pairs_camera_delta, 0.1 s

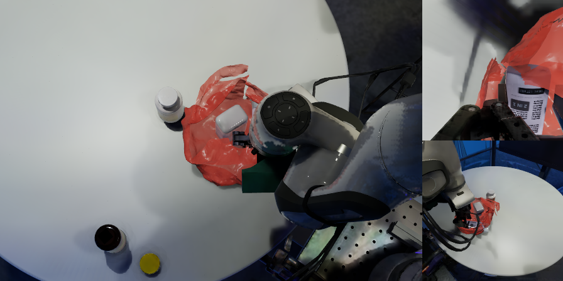R 109 6 1165, 0 12 99, -100 0 0, 49. Camera 1184, 0 -25 -97

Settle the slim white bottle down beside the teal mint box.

position x=-2 y=-1 z=-3 rotation rx=+0.5 ry=+0.1 rz=+0.5 grip=+7
